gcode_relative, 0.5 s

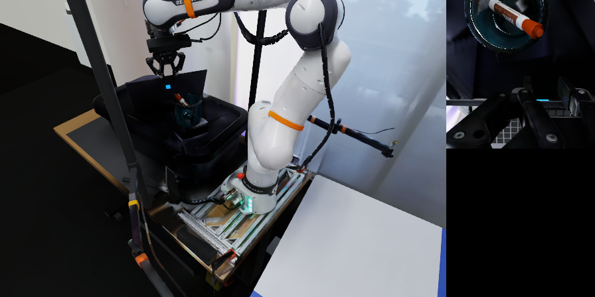R 435 8 397, -2 -1 -100, 49 87 -2, 35. Camera -289 545 878, 47 -55 -69, -76 -65 0

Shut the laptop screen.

G91 G1 X78.8 Y-42.6 Z12.4 A0.3 B-0.1 C-0.3 S34.7
